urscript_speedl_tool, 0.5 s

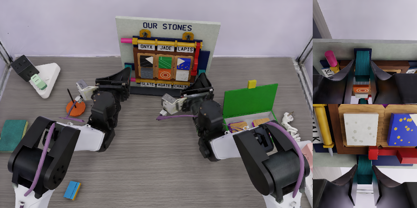R 147 732 567, -20 2 98, -1 -100 2, 22. L -96 733 591, 4 1 100, 0 -100 1, 22. Camera 861, 0 84 54, 100 -1 0

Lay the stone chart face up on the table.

speedl(in_tool([0.001, 0.000, -0.003, 0.01, 0.00, 0.00]), a=5) # right
rq_move(255) # right
speedl(in_tool([0.000, -0.001, -0.003, 0.00, 0.00, 0.00]), a=5) # left
rq_move(255) # left
